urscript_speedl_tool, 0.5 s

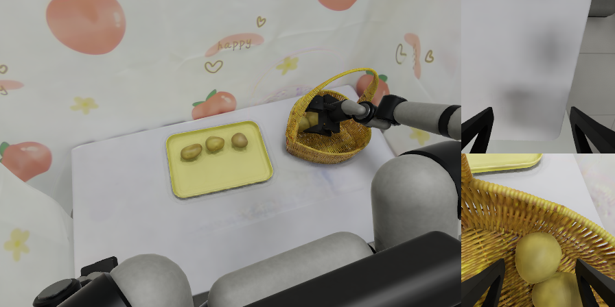R 236 760 519, -63 74 23, 8 -24 97, 66. L -267 753 43, 0 100 0, 34 0 -94, 70. Camera 822, 0 88 47, 100 0 0

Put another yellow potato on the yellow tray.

speedl(in_tool([-0.013, -0.004, 0.036, 0.04, -0.05, -0.06]), a=5) # right
rq_move(75) # right
speedl(in_tool([0.000, 0.000, 0.000, 0.00, 0.00, 0.00]), a=5) # left
rq_move(58) # left
